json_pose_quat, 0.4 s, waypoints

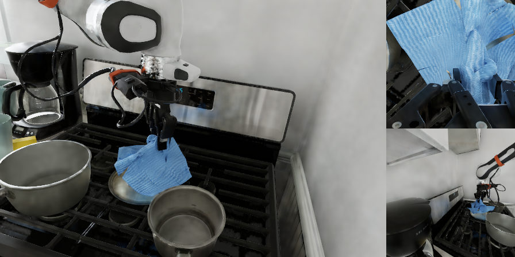R 594 -313 166, -2 -2 -100, 56 83 -3, 38. Camera 124 -605 474, 83 35 -43, 43 -90 10
{"arm": {"position": [0.594, -0.313, 0.166], "rotation": [0.006, -0.291, -0.957, 0.011], "gripper": 0.038}}

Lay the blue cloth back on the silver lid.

{"arm": {"position": [0.601, -0.312, 0.143], "rotation": [0.000, -0.283, -0.959, -0.001], "gripper": 0.000}}
